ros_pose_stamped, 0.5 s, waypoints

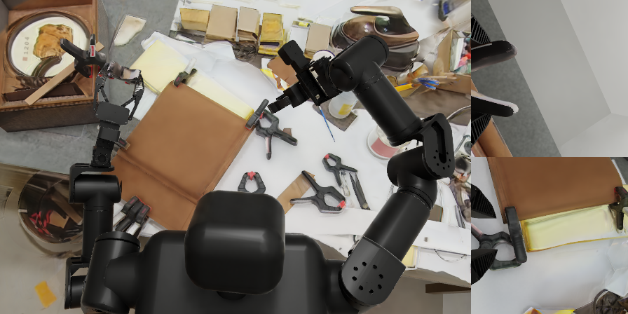R 516 -110 168, 12 45 -88, 71 -66 -24, 36. L 520 297 321, 89 -24 39, -6 -90 -42, 68. Camera -37 5 1167, 36 0 -93, 4 -100 1
right_pose: {position: {x: 0.5163, y: -0.1101, z: 0.1685}, orientation: {x: -0.899, y: -0.366, z: -0.147, w: 0.193}}
right_gripper: {position: 0.0360}
left_pose: {position: {x: 0.5198, y: 0.2975, z: 0.3214}, orientation: {x: -0.517, y: 0.200, z: -0.828, w: 0.089}}
left_gripper: {position: 0.0676}

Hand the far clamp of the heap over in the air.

right_pose: {position: {x: 0.5317, y: -0.1425, z: 0.1133}, orientation: {x: -0.882, y: -0.436, z: -0.155, w: 0.083}}
right_gripper: {position: 0.0367}
left_pose: {position: {x: 0.5513, y: 0.3699, z: 0.3194}, orientation: {x: -0.621, y: 0.060, z: -0.777, w: 0.081}}
left_gripper: {position: 0.0558}
